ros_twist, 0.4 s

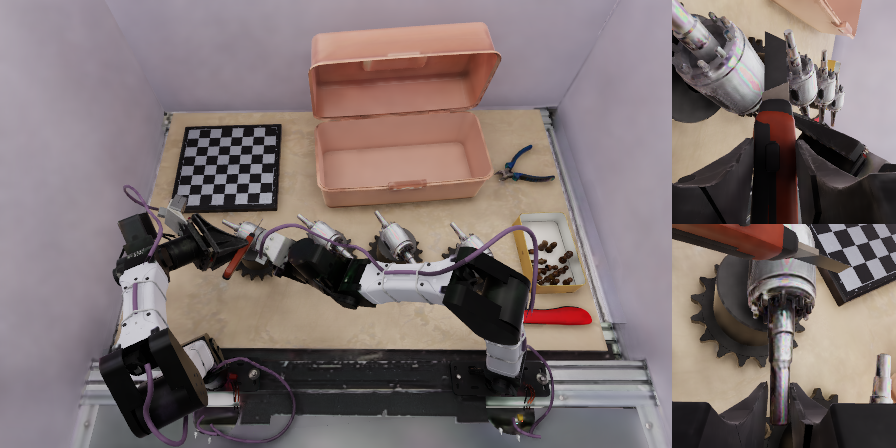R 244 149 97, 55 67 -49, 83 -43 35, 16. L 241 249 154, 60 -68 -42, 16 -42 89, 31. Camera -145 12 977, 47 3 -88, 2 -100 -3

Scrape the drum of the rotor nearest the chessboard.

right_twist: {linear: {x: 0.000, y: 0.000, z: 0.000}, angular: {x: 0.00, y: 0.00, z: 0.00}}
right_gripper: {position: 0.000}
left_twist: {linear: {x: -0.018, y: -0.057, z: -0.002}, angular: {x: -0.01, y: 0.02, z: -0.26}}
left_gripper: {position: 0.000}
